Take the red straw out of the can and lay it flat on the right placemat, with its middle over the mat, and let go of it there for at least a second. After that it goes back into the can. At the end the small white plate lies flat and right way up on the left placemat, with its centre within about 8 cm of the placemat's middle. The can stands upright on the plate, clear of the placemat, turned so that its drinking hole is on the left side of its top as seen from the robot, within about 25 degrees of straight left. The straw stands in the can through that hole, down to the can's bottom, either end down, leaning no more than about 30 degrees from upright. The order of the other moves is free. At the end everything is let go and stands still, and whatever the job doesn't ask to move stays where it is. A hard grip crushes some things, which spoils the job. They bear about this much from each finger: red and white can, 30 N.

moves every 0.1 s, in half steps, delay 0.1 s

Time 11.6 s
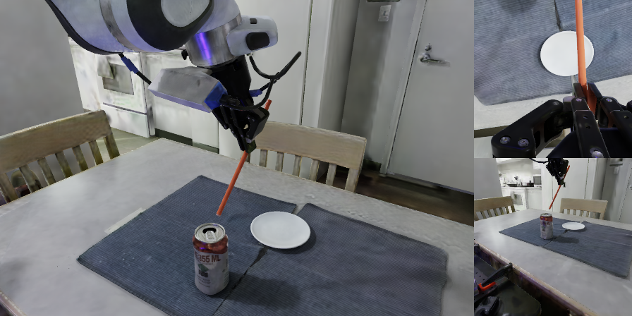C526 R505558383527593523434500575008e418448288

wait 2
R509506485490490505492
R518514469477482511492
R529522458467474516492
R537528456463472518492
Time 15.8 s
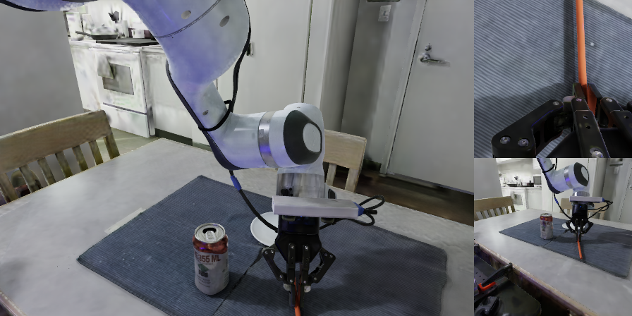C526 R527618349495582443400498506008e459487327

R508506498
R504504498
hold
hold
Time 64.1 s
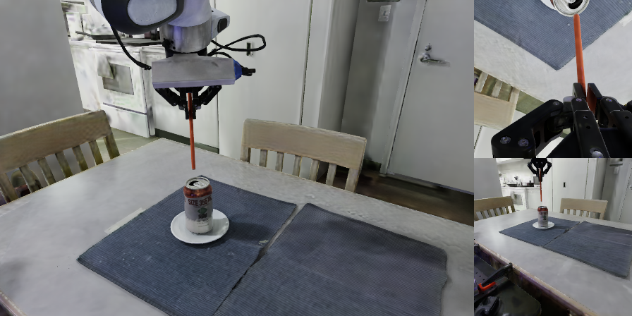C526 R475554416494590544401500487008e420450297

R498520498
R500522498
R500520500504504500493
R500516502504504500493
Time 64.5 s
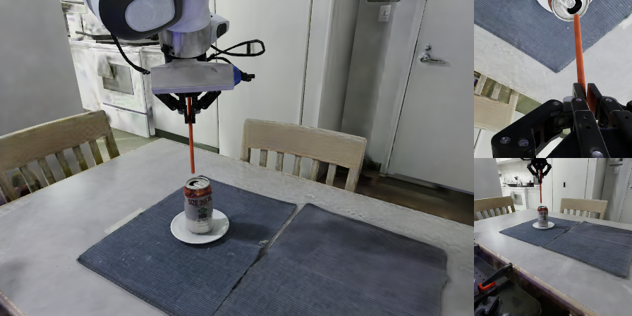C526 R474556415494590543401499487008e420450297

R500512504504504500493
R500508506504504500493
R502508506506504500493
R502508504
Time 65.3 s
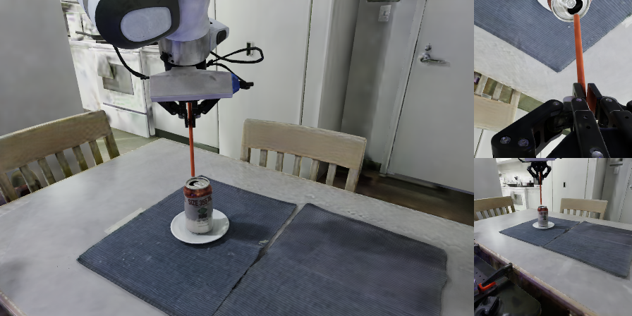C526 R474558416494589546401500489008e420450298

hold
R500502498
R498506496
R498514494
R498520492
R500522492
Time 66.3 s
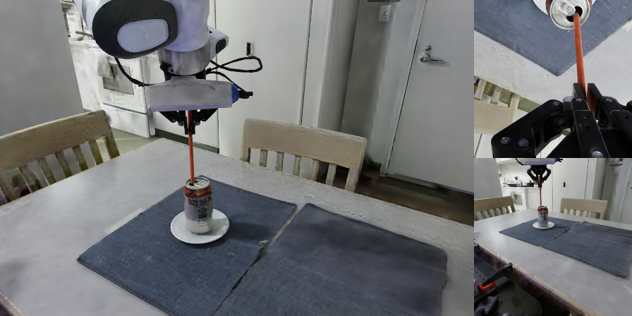C526 R474562414494589546401500489008e421450299

R500516496
R500512496
R500506498
hold
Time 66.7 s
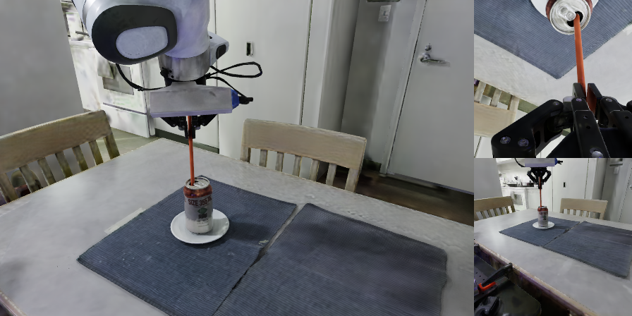C526 R474564414494589546401500489008e421450299

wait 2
R502516496
R502530492
R503550486
R503566482
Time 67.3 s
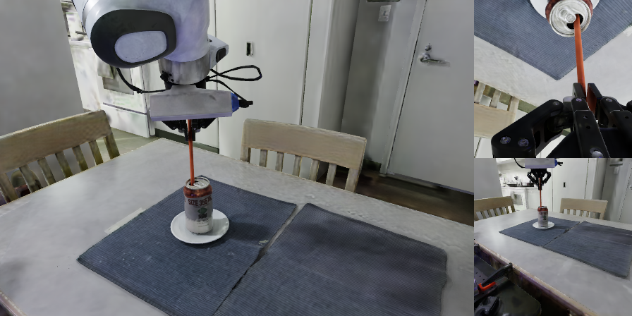C526 R474567413494588546401500489008e422451301

R503574482
R503572482
R503554488
R505544490
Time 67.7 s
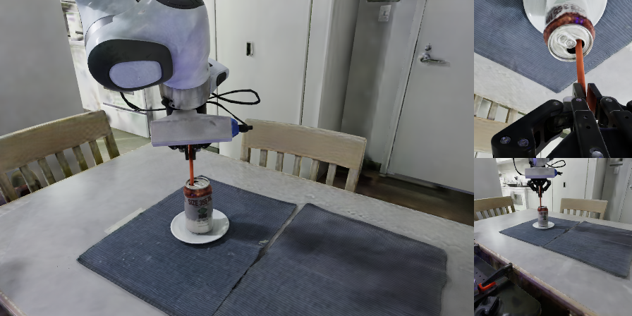C526 R474577410494589546401499489008e424452304

R504534494
R502528494
R502526494
R502520496
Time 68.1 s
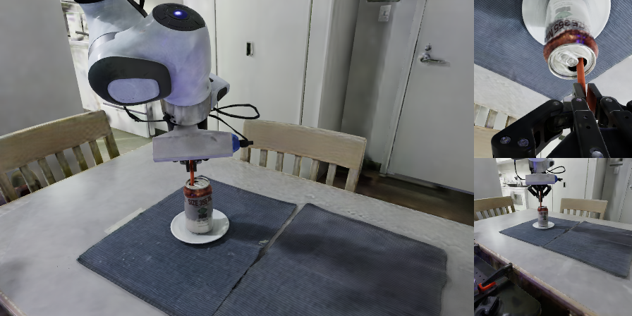C526 R475582408494589546401499489008e425454307

R502518496
R502516498
R502518498
R500518498
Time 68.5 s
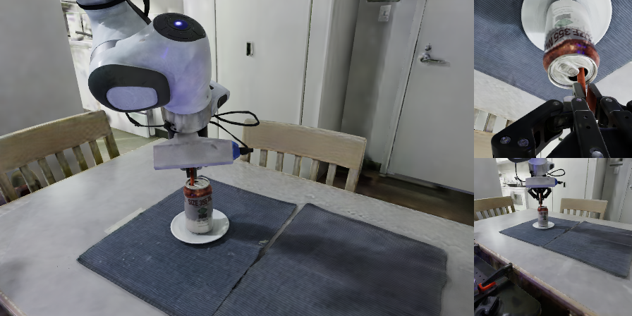C526 R475585408494589546401499489008e426454308

R502512498
R502508500
hold
hold
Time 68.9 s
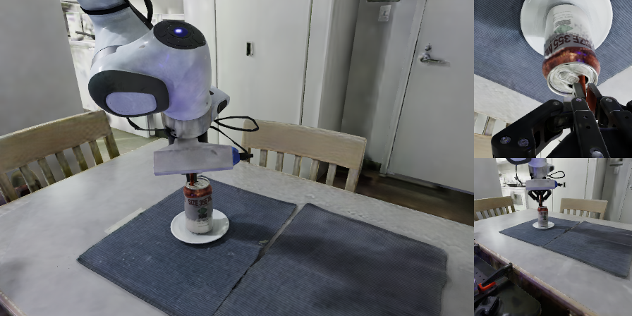C526 R475587407494589546401499489008e427455309

R502498504
hold
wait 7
R500500502500500500538
R500500500498500500538
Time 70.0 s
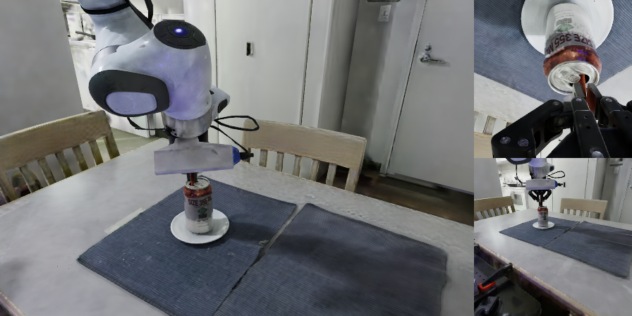C526 R475586408495589546401500489008e427455309

R500502500498500500536
R500502500498500500528
R500502498498500500519
R500502498498500500510
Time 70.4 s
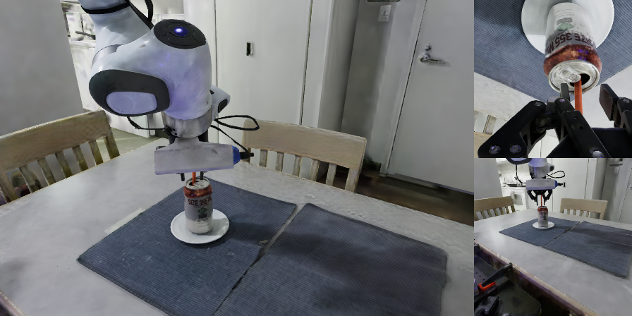C526 R475586408495589546401500489043e427455309

hold
hold
hold
hold
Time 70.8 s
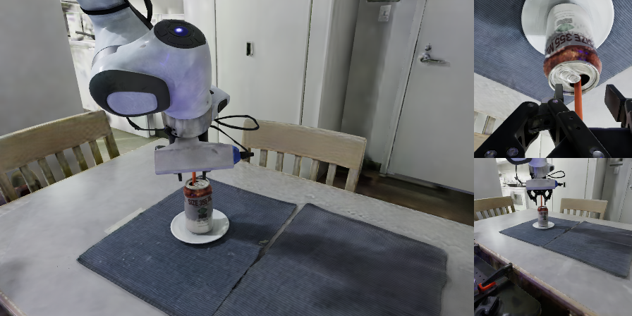C526 R475587408495589545401500488045e427455309

hold
hold
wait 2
R501468486
R502436474
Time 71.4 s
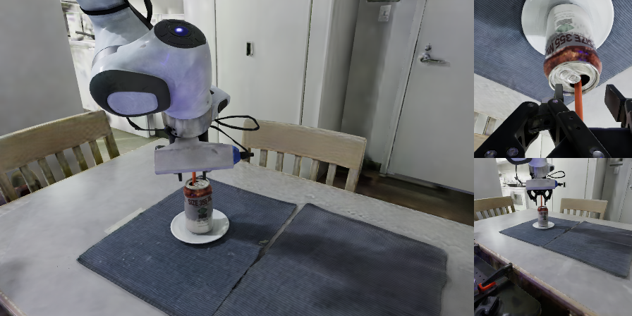C526 R475587407495589545401500489045e427454308

R500404462
R491382449
R484374439
R480376433
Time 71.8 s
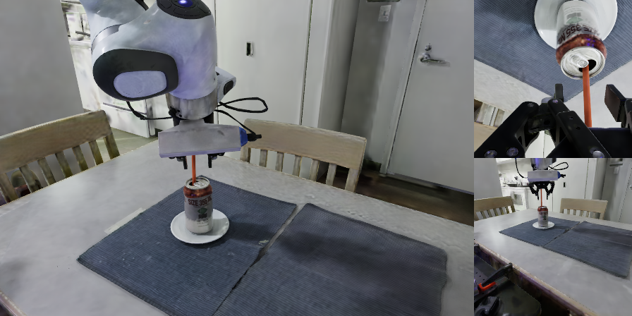C526 R479574405496589545401501489045e423451301

R478380429
R480384427
R482418441
R481452455
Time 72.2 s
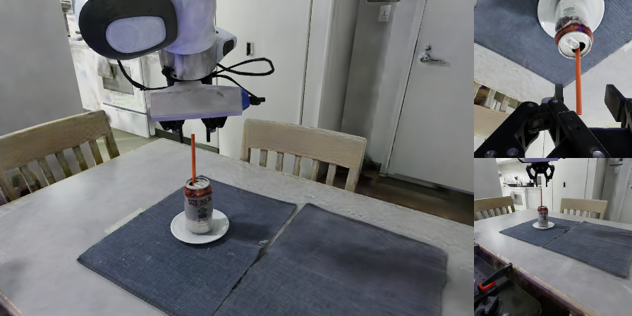C526 R479557399496589546401501489045e416448289

R480484469
R481502477
R483506481
R485502483
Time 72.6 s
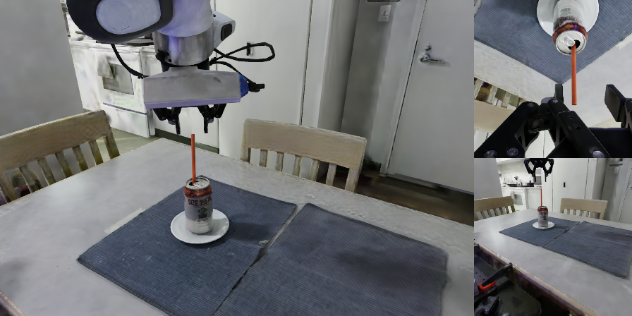C526 R478555396496589546401501489045e414447284

R489498487
R493494490
R496492494
R496494496
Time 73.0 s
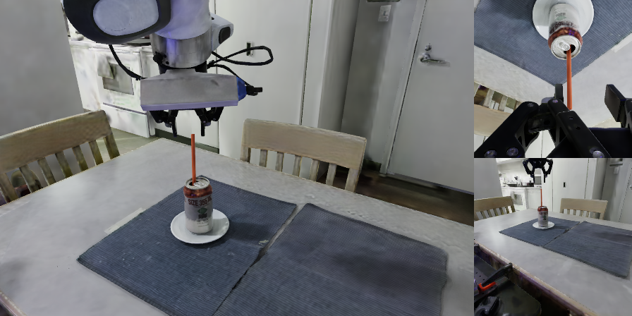C526 R477555395495589545401500489045e413447283

hold
hold
hold
R502502502
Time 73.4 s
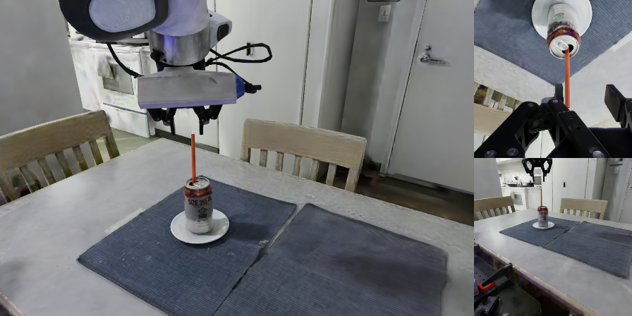C526 R476554394495589545401500489045e412447282

R504502502
R504502502
R504502504
R502502504
R502502504
R502502504
R502502504
R502502504
R502502504
R502502504
R504500504
R504500504
R504498504
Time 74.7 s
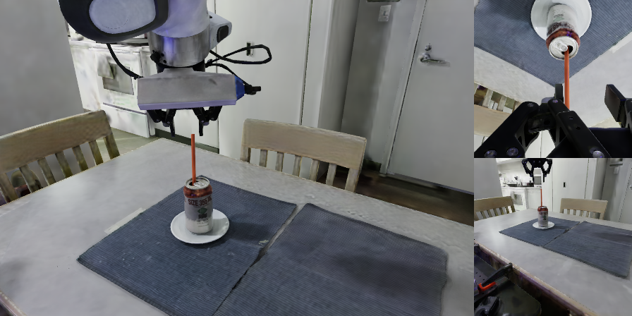C526 R476555394494589545401499489045e412447283

R504498504
R502498502
hold
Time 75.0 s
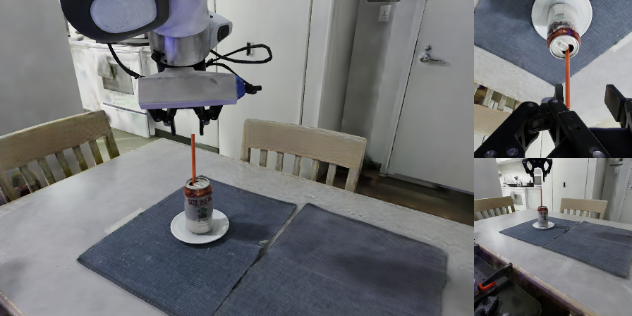C526 R476555394494589545401500489045e412447283

done
